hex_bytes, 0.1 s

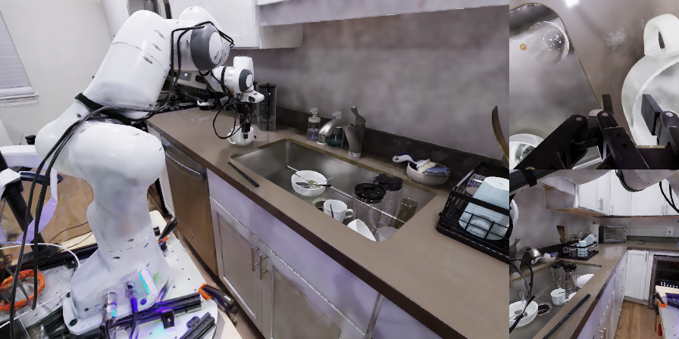R -55 392 1129, -2 100 6, -27 -6 96, 34. Camera 458, -1 46 89, 100 2 0

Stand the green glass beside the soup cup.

7F077275382F8017899C4
